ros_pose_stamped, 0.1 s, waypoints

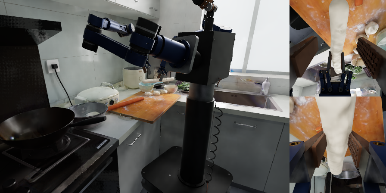R 351 -101 207, 13 42 -90, -96 28 -1, 30. L 384 3 268, -10 -36 -93, 96 -28 1, 57. Camera -453 883 490, 66 -68 -32, -71 -70 0
right_pose: {position: {x: 0.3507, y: -0.1012, z: 0.2074}, orientation: {x: -0.584, y: 0.780, z: 0.131, w: 0.182}}
right_gripper: {position: 0.0304}
left_pose: {position: {x: 0.3835, y: 0.0027, z: 0.2679}, orientation: {x: 0.787, y: 0.587, z: -0.150, w: 0.116}}
left_gripper: {position: 0.0573}

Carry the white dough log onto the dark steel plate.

right_pose: {position: {x: 0.3477, y: -0.0997, z: 0.2073}, orientation: {x: -0.586, y: 0.778, z: 0.136, w: 0.182}}
right_gripper: {position: 0.0291}
left_pose: {position: {x: 0.3915, y: 0.0053, z: 0.2658}, orientation: {x: 0.769, y: 0.612, z: -0.143, w: 0.116}}
left_gripper: {position: 0.0584}
